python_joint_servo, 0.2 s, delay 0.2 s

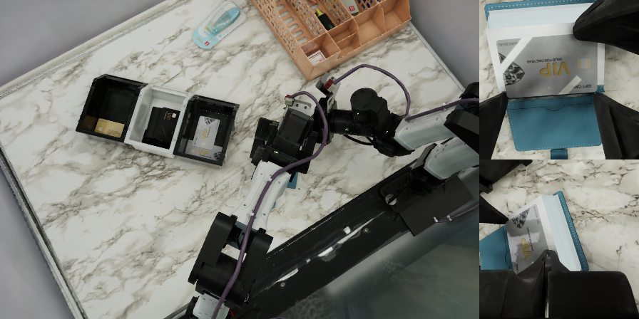R joints 24 86 10 51 -19 23, 264 -116 38, 67 64 -38, 43 -75 -50, 0. L joints -57 108 68 -19 -5 -9, 241 -47 31, 35 -38 -86, -73 -68 0, 87. Camera 49 195 1062, 22 -14 -97, -53 -85 0
right.servo_j([0.412, 1.493, 0.177, 0.894, -0.339, 0.408])
right.gripper.move(0.000)
left.servo_j([-1.003, 1.890, 1.192, -0.331, -0.087, -0.159])
left.gripper.move(0.087)

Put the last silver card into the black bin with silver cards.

right.servo_j([0.412, 1.492, 0.177, 0.893, -0.340, 0.408])
left.servo_j([-1.016, 1.912, 1.223, -0.346, -0.137, -0.240])
